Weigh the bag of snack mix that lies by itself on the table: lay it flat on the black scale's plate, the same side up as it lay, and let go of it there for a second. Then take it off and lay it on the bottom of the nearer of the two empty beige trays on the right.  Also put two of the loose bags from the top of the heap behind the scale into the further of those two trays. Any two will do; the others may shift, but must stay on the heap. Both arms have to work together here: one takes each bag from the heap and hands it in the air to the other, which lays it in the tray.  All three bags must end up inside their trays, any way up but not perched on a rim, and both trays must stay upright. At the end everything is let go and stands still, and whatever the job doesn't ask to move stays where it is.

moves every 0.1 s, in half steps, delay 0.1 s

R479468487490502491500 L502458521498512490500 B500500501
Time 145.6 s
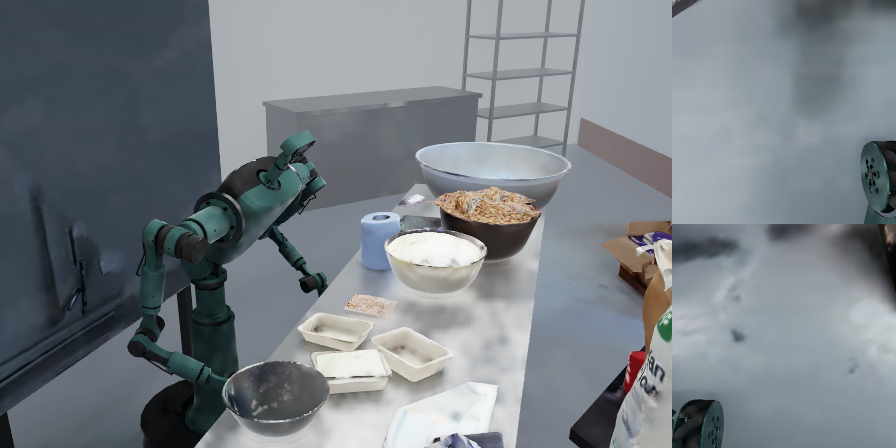C520 R437829614520598493460502408086e356724639 L494829807519598492461500408086e424715844 E500541

R462436470477504481500 L496420549496526480500
R454426467474504478500e405442516 L491410558497530477500
R451426470476502479500e411436515 L488410559498528479500
R450422469476500479500 L490410558498528479500
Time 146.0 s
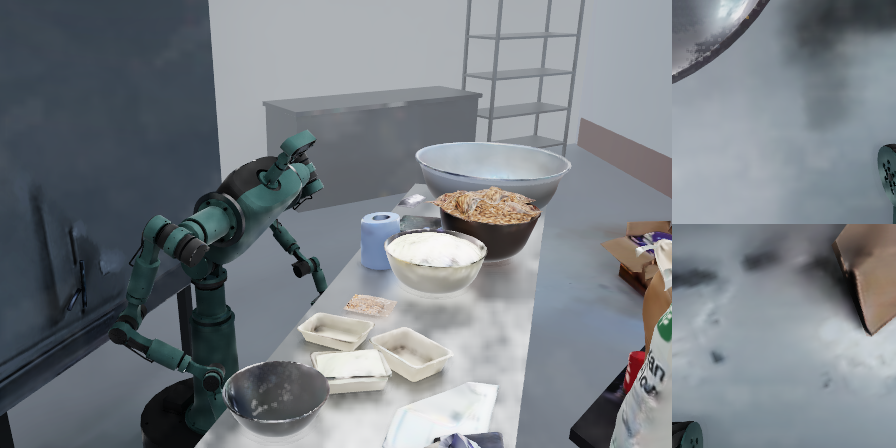C520 R428813607534591476458492410086e342714645 L495809815533593482445504417086e418701857 E500541

R447416470476502478500 L490408560500530478500
R447410472478502479500 L490406558501532480500
R444408474483502479500 L488402559503534481500
R443406476487500479500 L485400558506534482500
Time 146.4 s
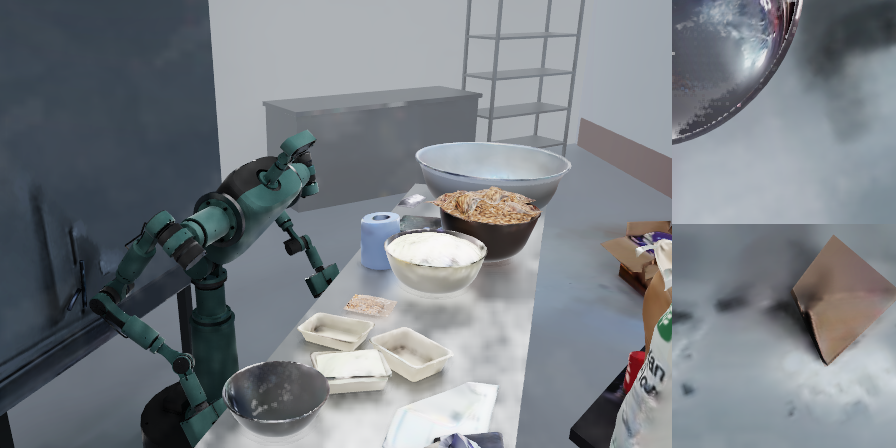C520 R417793601548579461454485412086e328697658 L495787826544585471429513431086e415677872 E500541

R446404479490496480500 L483398559507534484500
R451400481492496482500 L486396556507536486500
R456400482494494481500 L486398556508536488500
R461396479496492480500 L491398551509536490500
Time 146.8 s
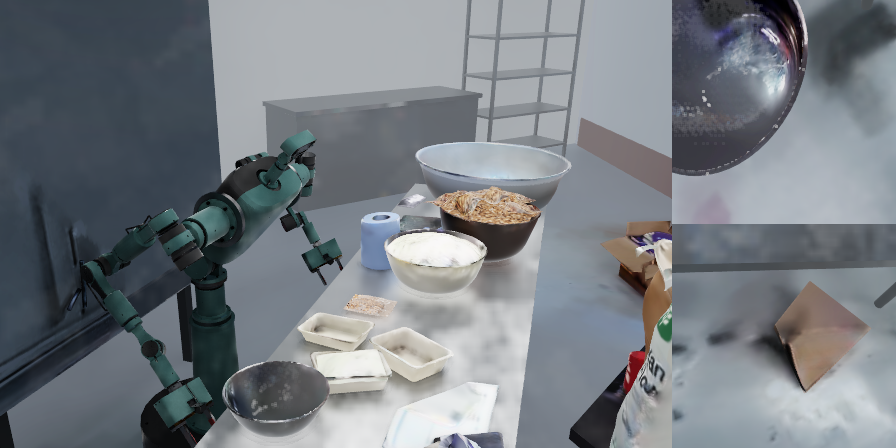C520 R407771596561568458455486412086e321679667 L494764837546580462416525452086e417650879 E500541

R464396480499490481500 L492398549509536490500
R473396481501488482500 L499398544511536489500
R476394479501488482500 L502398540511538491500
R483390481501488482500 L505400537512538493500
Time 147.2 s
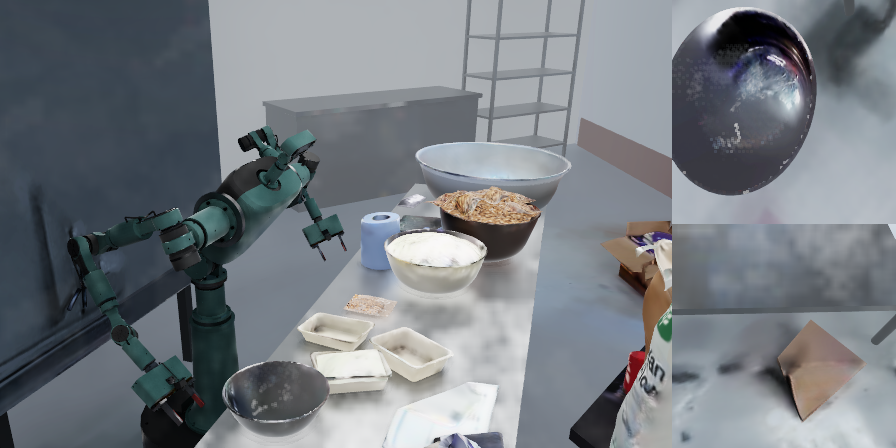C520 R401748592573558463461492408086e315661665 L495741844541579454409535478086e421625878 E500541

R488392481502486484500 L509404531510536494500
R498392484502484484500 L514406529513536495500
R508392482503482486500 L519406525513536495500
R522392485503478486500 L527408519512536497500
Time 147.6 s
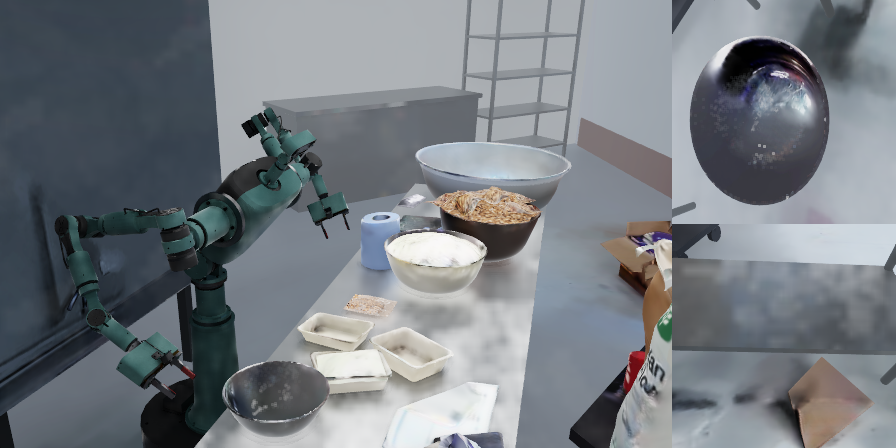C520 R400726588582550471469497405086e312646660 L498722848534580450408540502086e426610872 E500541

R531394485501474487500 L531410513514538496500
R542402487501472487500 L534412508514538496500
R550410490501470487500 L539414501514536496500
R559416495501468491500 L542418496514536498500
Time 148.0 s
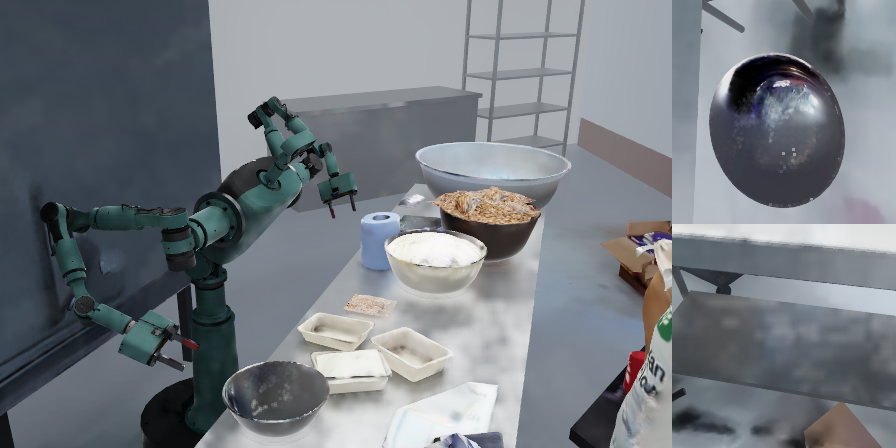C520 R409701585591540492491500400086e310633643 L506700849521583449415541533086e433598867 E500541

R565420499502466495500 L546418492514536498500
R571428503506466498500 L551420483514536498500
R574434506506468500500 L555422475516536498500
R577440514506468504500 L555426471517536499500
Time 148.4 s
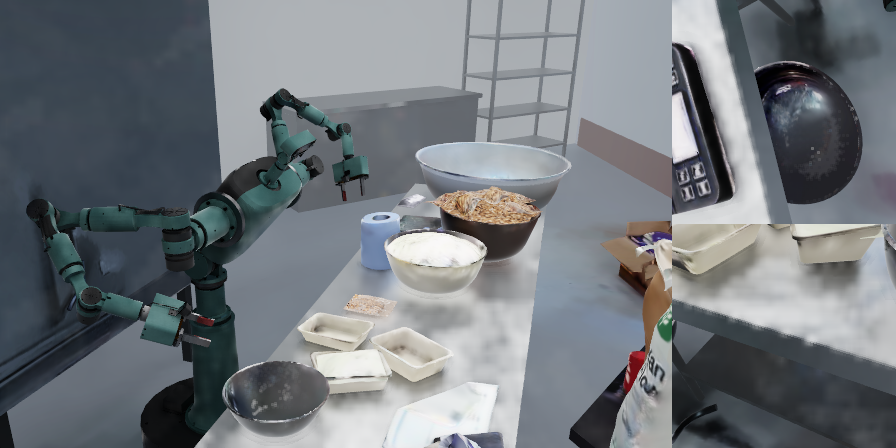C520 R424685585592537515515503401086e312625621 L516682845509588454428538558086e444590864 E500541

R580440517507468506500 L558426467517536499500
R587440522506468510500 L560428462516536498500
R591440527504470514500 L561430455518534497500
R589444532499474518500 L562434451518534497500
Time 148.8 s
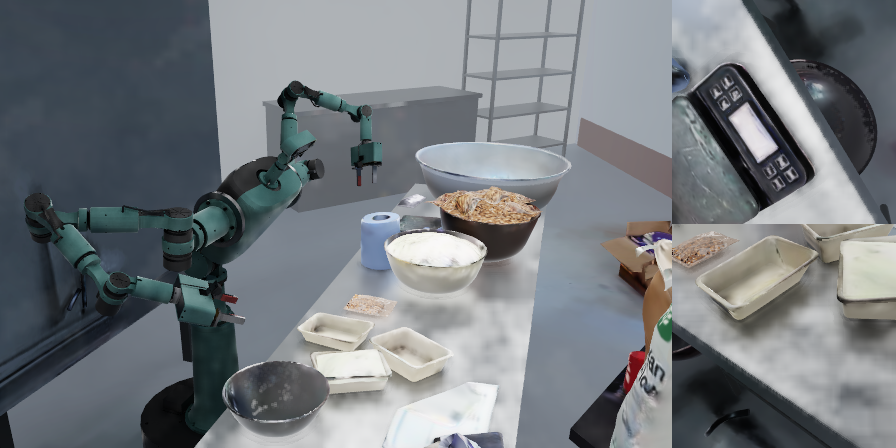C520 R443672590582543537537510407086e322618597 L528666836499593463446531579086e458581857 E500541

R588446535498478520500 L563434448518534497500
R587446538495484524500 L563434444520534496500
R599434541488486522500e607604346 L565436443521534493500
R610424541481494527500e653532362 L566438440519534494500
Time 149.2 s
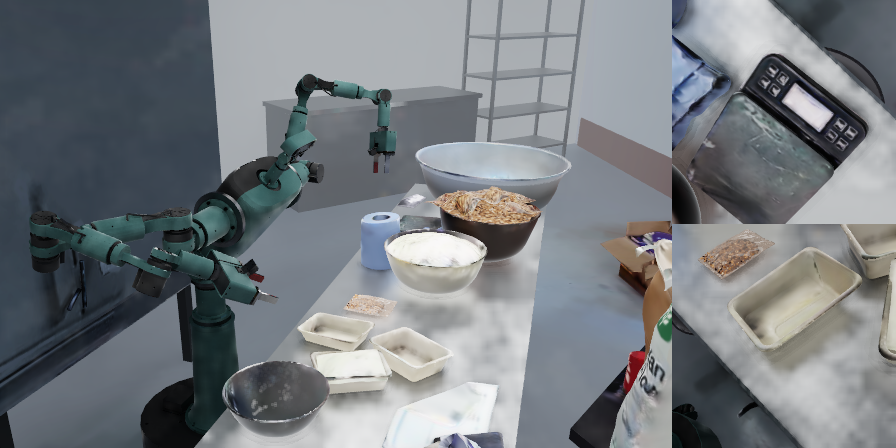C520 R459662598569554547545518413086e339621576 L542651824495597477470521593086e472573843 E500541

R614420546477498527500e682462395 L567438436519532494500
R604428548476506525500e675420442 L566440436520532492500
R587438548477508523500 L565442432520534492500
R579444545479510522500 L566442429518532492500
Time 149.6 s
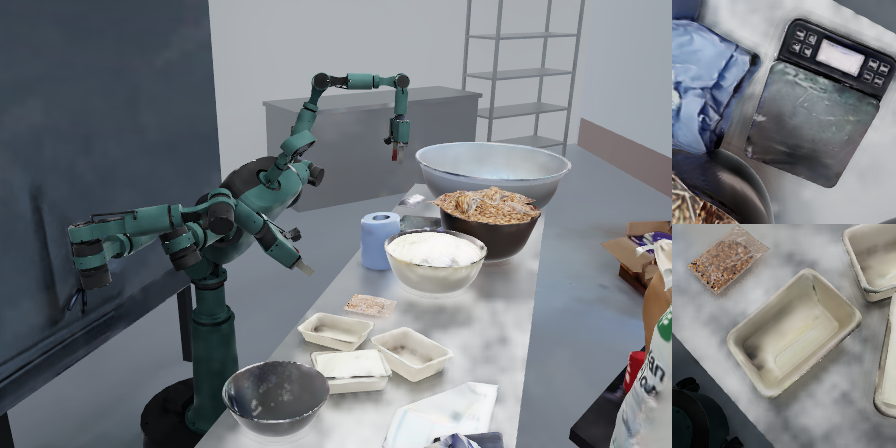C520 R480649608557574536539514409086e370614561 L555637810496600491494508599086e484570826 E500541

R579446545479510522500 L568442429518532492500
R546468527486506512500e571422542 L540468460511520495500
R512490508e508464525 L513496488504506498500
R500496496 L504500500
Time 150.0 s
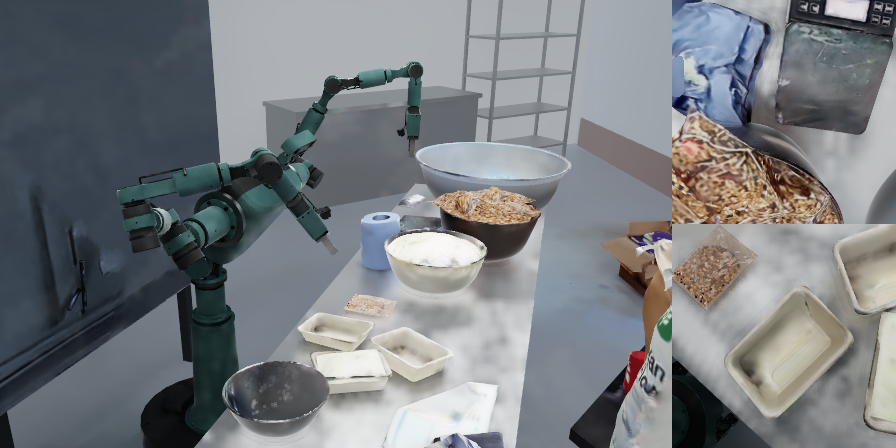C520 R491643615551582526534508407086e390600565 L563630801499600499508501600086e493571815 E500541

R500496496 L504498500
R501496497 L504498500
hold
hold
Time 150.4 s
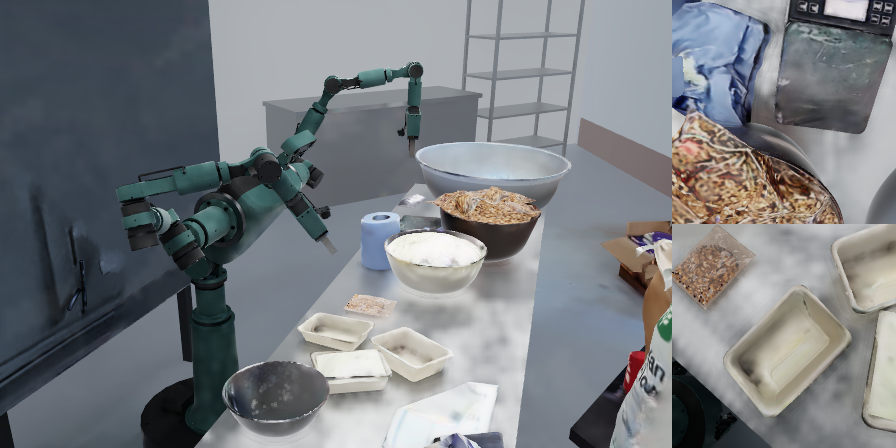C520 R491642614551582526534508406086e389599565 L563630801499600499509501600086e493571815 E500541

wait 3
B503496500
B506492500
B508488500
B510485500
B511484500
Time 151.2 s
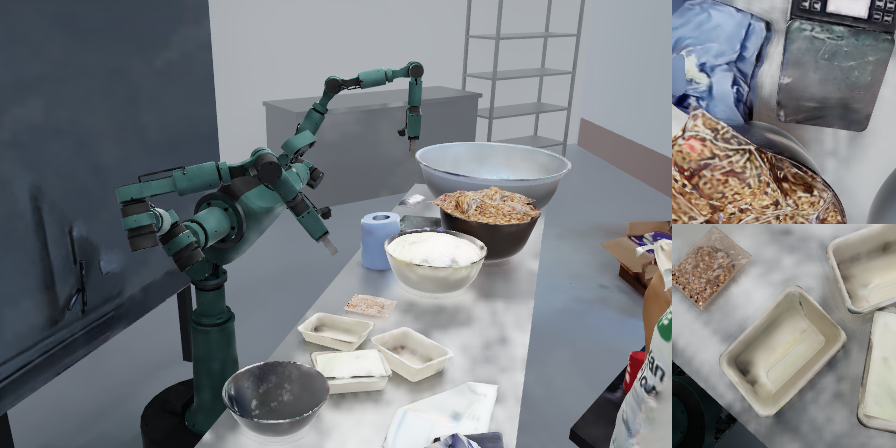C520 R492642612551582526534508406086e390599563 L564630799499600500509500600086e493571812 E500541

B511484500
B511484500
B511485500
B511485500
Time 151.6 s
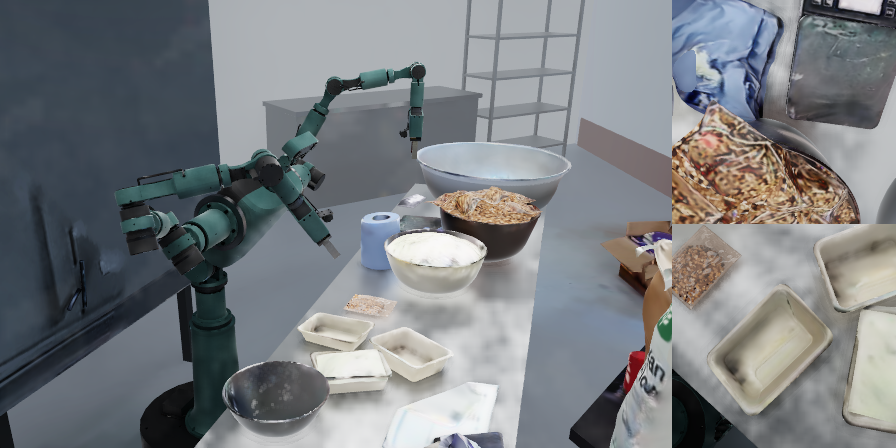C520 R492642607551582526534508406086e391599558 L565630794499600500509500600086e494571808 E500541

B511485500
B511485500
B511484500
B511484500
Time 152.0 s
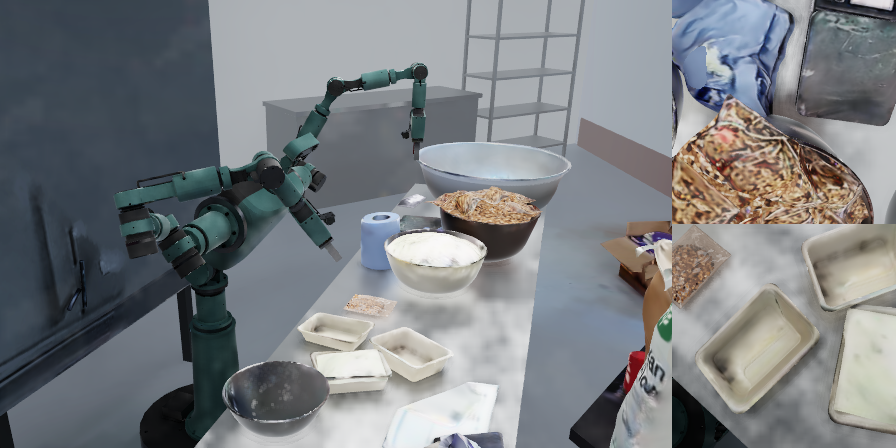C520 R494642603551582526534508406086e392599554 L566630790499600500509500600086e495571803 E500541

B511484500
B511485500
B511485500
B511485500
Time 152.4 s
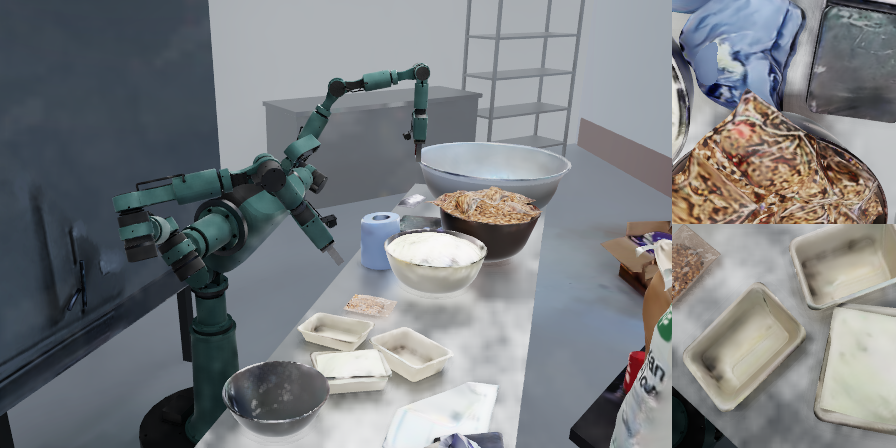C520 R495642597551582526534508406086e393599548 L567630784499600500509500600086e497571798 E500541

B510485500
B510485500
B510485500
B511485500
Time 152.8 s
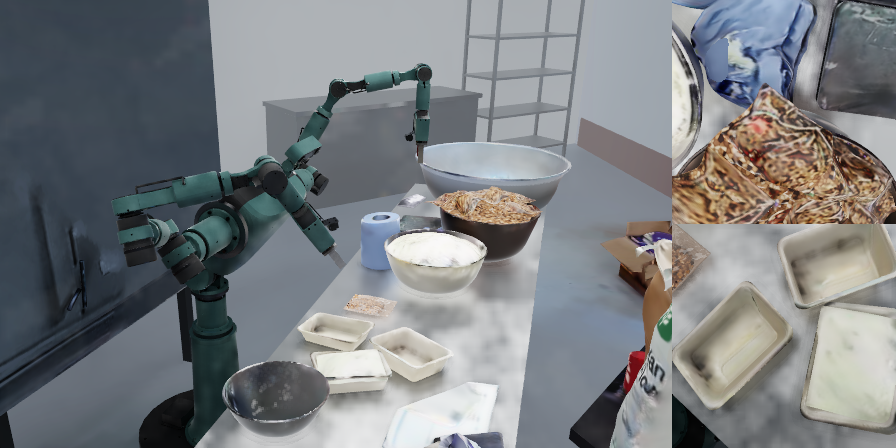C520 R496642592551582526534508406086e394599543 L568630779499600500509500600086e498571793 E500541

B511485500
B511484500
B511484500
B511484500
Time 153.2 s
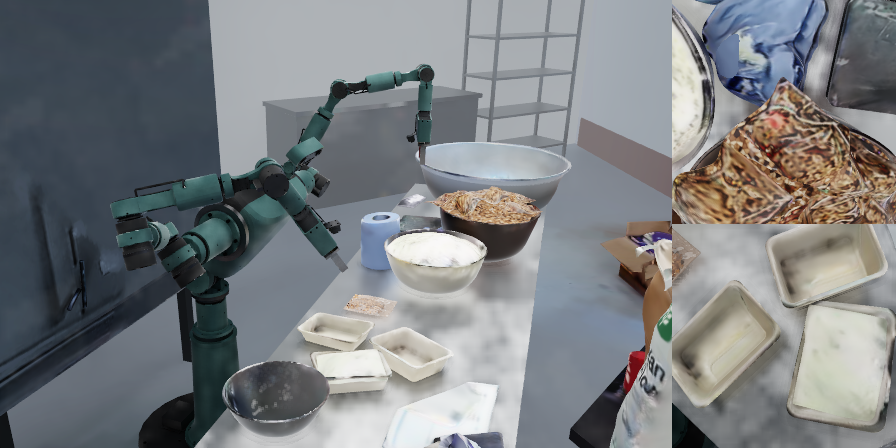C520 R497642587551582526534508406086e395599538 L569630774499600500509500600086e499571788 E500541

B511485500
B511485500
B511485500
B511485500
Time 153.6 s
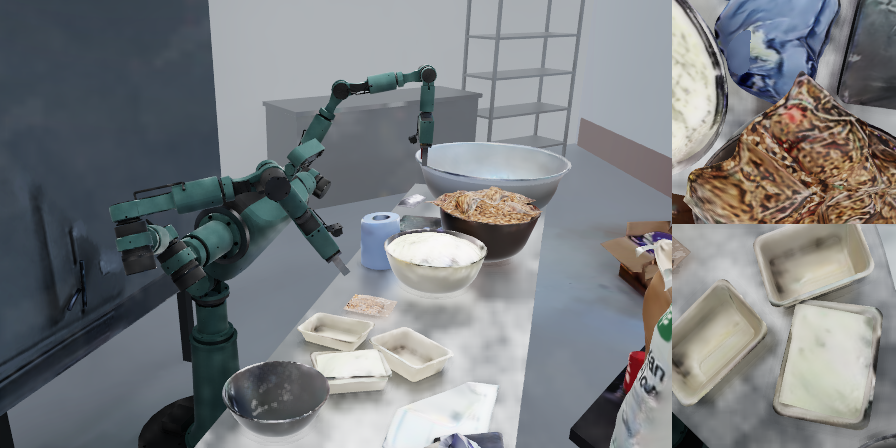C520 R498642582551582526534508406086e397599534 L570630769499600500509500600086e500571783 E500541

B511485500
B511485500
B511485500
B511484500
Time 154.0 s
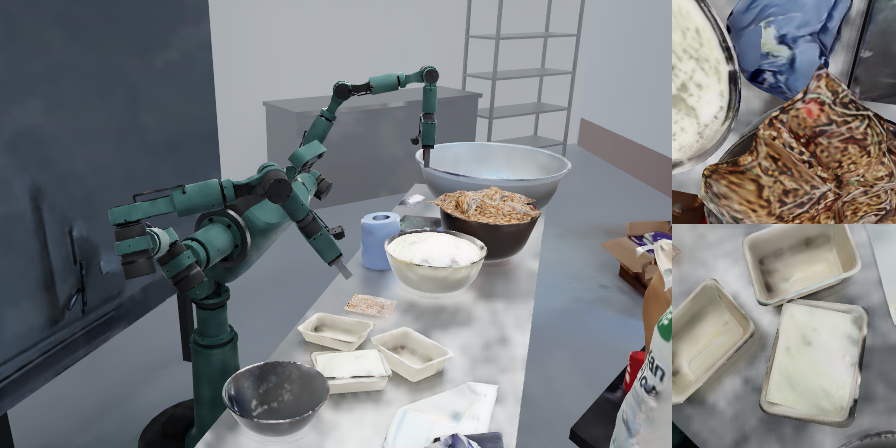C520 R499642578551582526534508406086e398599529 L571630765499600500509500600086e501571779 E500541

B511484500
B511484500
B511485500
B510485500
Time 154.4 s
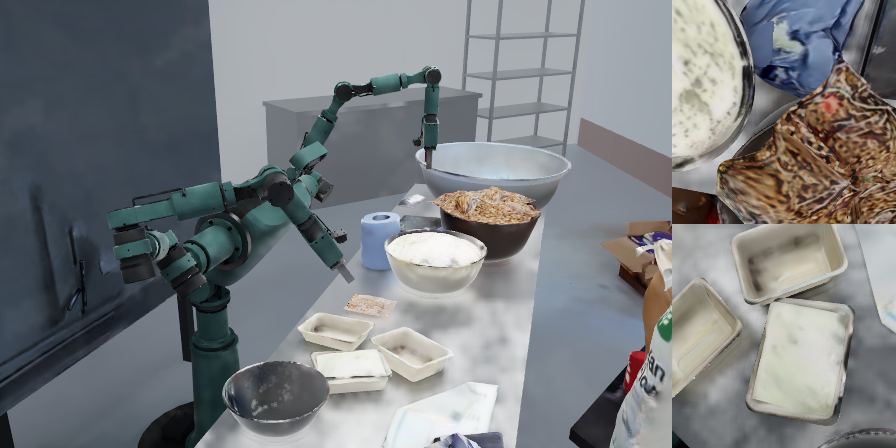C520 R500642573551582526534508406086e399599524 L573630760499600500509500600086e502571773 E500541

B510485500
B510485500
B511485500
B511485500
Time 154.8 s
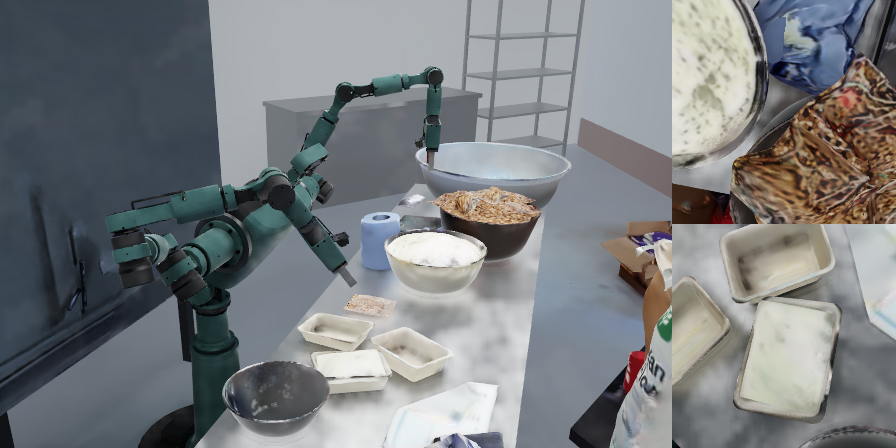C520 R501642568551582526534508406086e400599519 L574630755499600500509500600086e503571769 E500541

B511485500
B511485500
B511484500
B508489500
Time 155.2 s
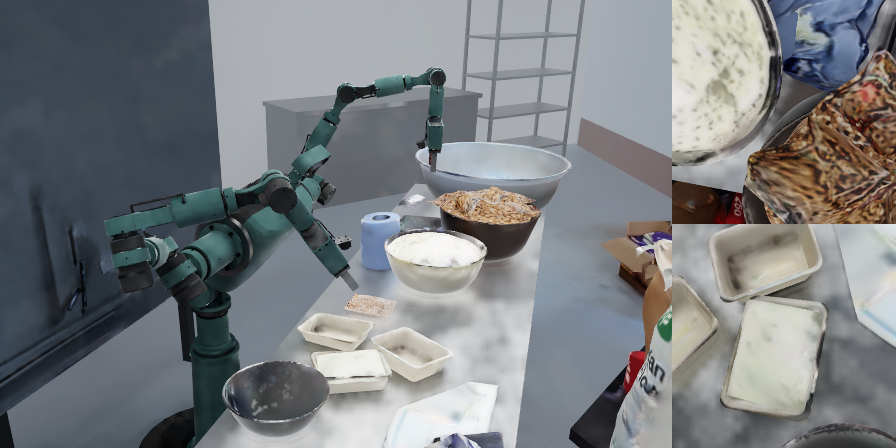C520 R503642563551582526534508406086e401599515 L575630750499600500509500600086e504571764 E500541

B505493500
hold
hold
hold
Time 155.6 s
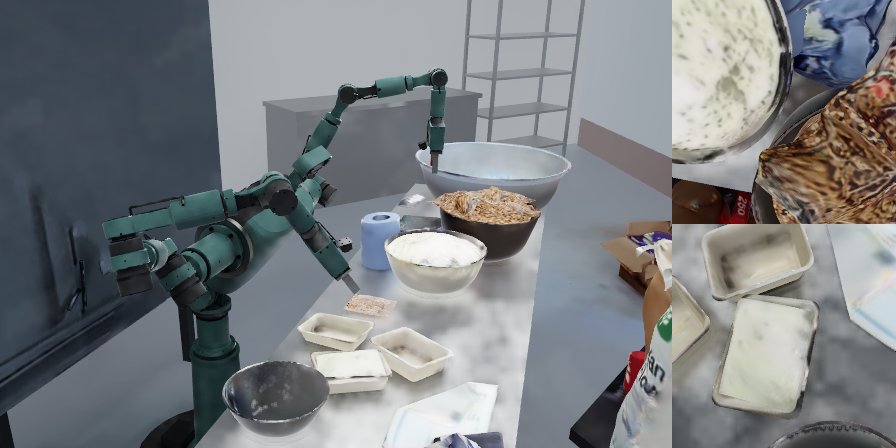C520 R503642561551582525534508406086e401599512 L575630748499600500509500600086e505571762 E500541

hold
R505500513 L516506508500514500500
R513500527 L531512518500530500500
R517500530 L537514522500532500500
R515500531e508462531 L537514522500532500500
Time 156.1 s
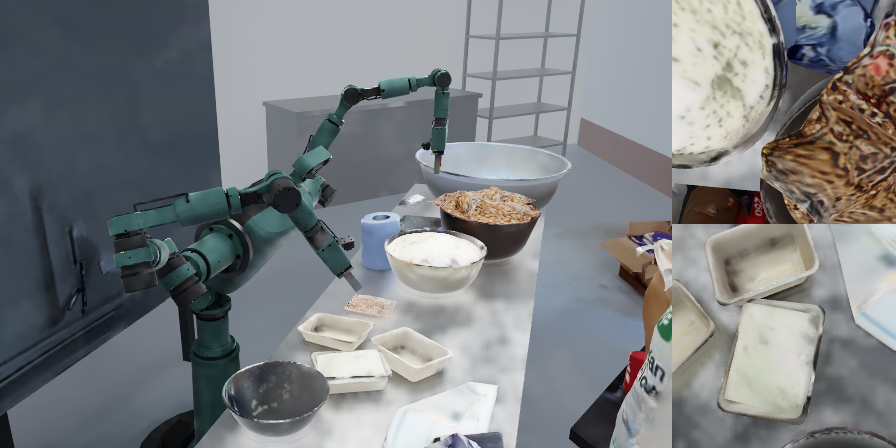C520 R504642564551582525533508406086e403597514 L580631750500600500524500597086e509573763 E500541

R515500531e503456538 L534514520501534502500
R517498530 L536514520501534502500
R516498533 L537514522500532500500
R515500531 L537514522500532500500
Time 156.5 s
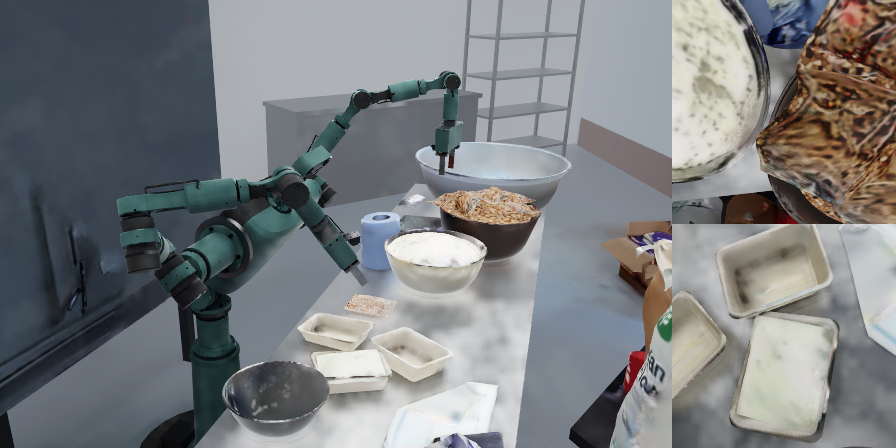C520 R508642572551582525534508406086e406590520 L589634755500600500551500586086e518577765 E500541

R516500533e513472531 L537514522500532500500
R517502530e512470534 L536516520501532502500
R516502528 L536514520501534502500
R516498533 L537514522500534500500
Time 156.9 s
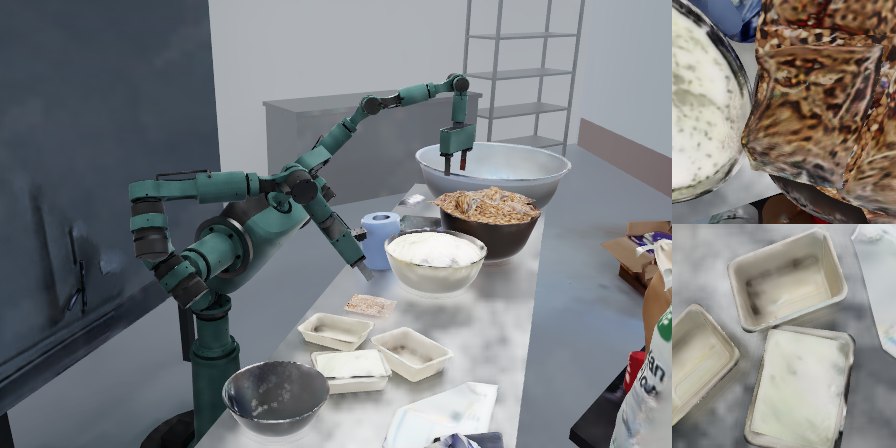C520 R512642578551582525534508406086e410586525 L597636760500600500572500569086e525582767 E500541

R509500518 L521510513500516500500
R502500504 L503506503
hold
hold
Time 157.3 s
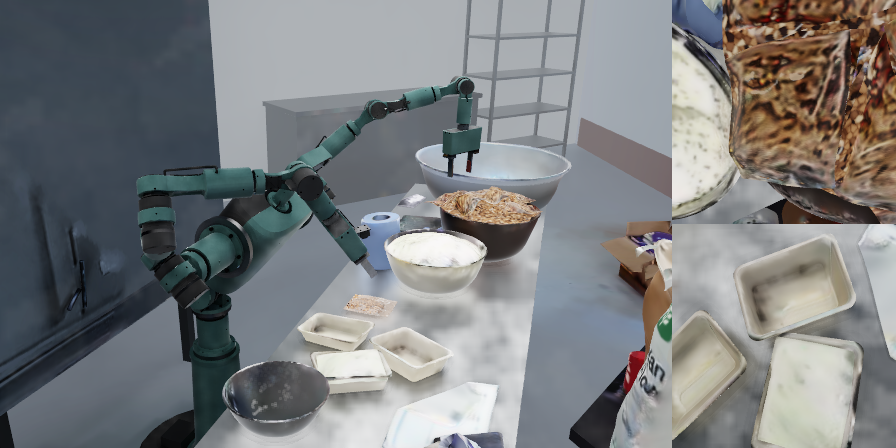C520 R513642581551582525534508406086e412585527 L599638762499600500577501564086e529585767 E500541

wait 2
L510536487
L520570475500498500500
L516572476
L510564483500498500500
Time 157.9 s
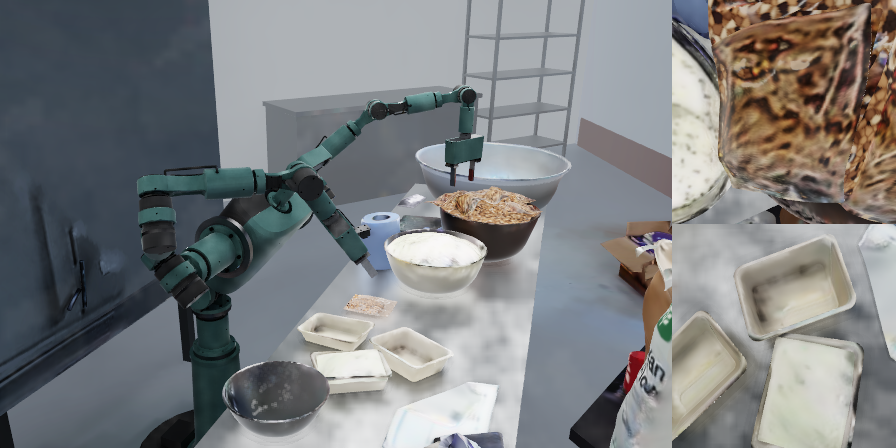C520 R513642581551582525534508406086e412585527 L602649758500600500576500565086e530585766 E500541

L507550491
L505540496
L501534497
L499530498
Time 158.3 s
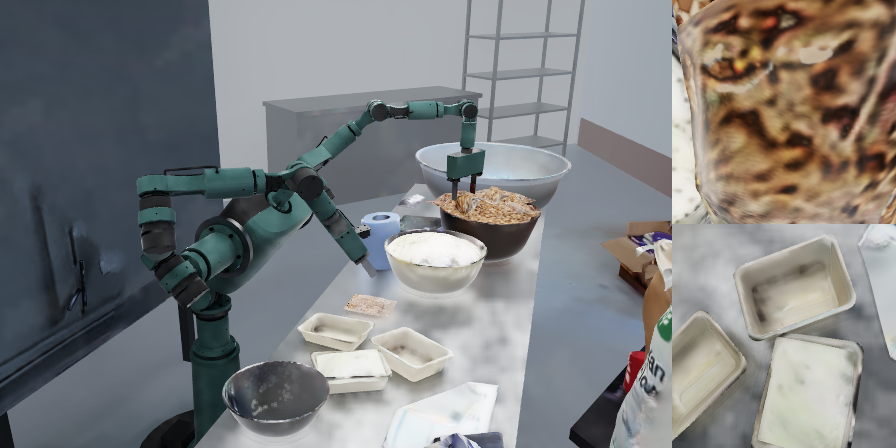C520 R513642581551582525534508406086e412585527 L603659757500600500576500565086e530585765 E500541

L500514500
hold
hold
hold
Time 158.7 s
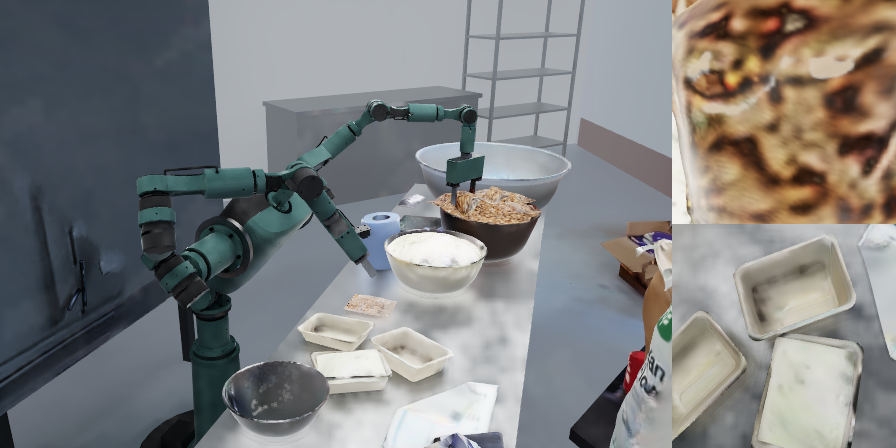C520 R513642581551582525534508406086e412585527 L603661757499600500576500565086e530586765 E500541

L500500500500500500460
L500500500500500500460
L499500498500500500460
L499500498500500500460
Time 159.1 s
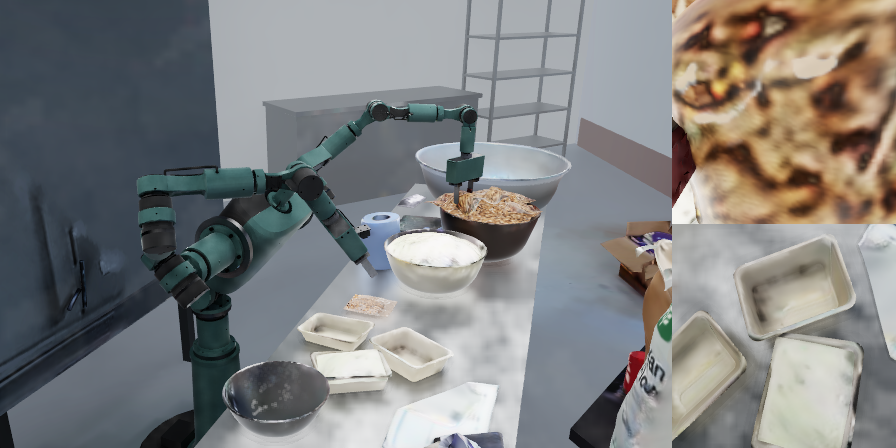C520 R513642581551582525534508406086e412585527 L603661757499600500576500565059e530586765 E500541

L502500499500500500460
L502500499500500500460
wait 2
L500474500
L500448500
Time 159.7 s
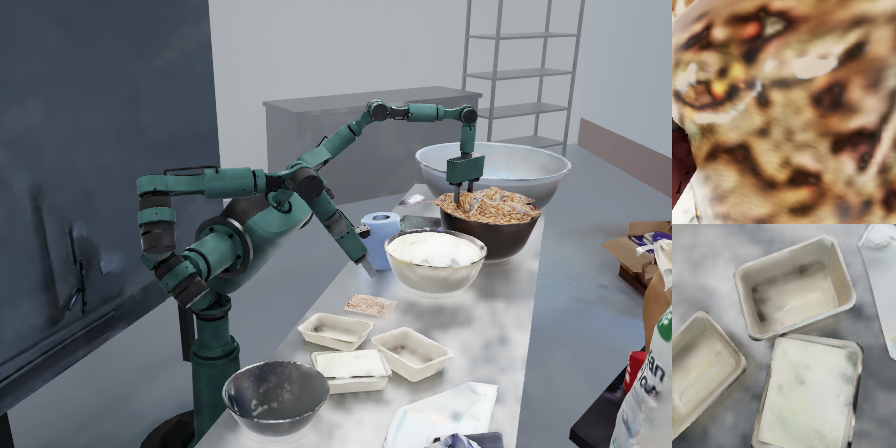C520 R513642581551582525534508406086e412585527 L603659757499600500575501566059e530586765 E500541

L500418500
L499396498
L499442498
L500492500
